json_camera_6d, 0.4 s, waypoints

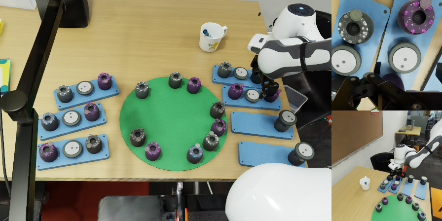R 329 -81 1038, -6 53 85, 22 84 -50, 82. Camera 877, 9 -53 -84
{"arm": {"position": [0.329, -0.081, 1.038], "rotation": [0.975, -0.151, 0.166, 0.215, 0.837, -0.503], "gripper": 0.082}}

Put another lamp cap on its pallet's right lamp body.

{"arm": {"position": [0.324, -0.054, 1.080], "rotation": [0.971, -0.146, 0.190, 0.224, 0.833, -0.506], "gripper": 0.082}}
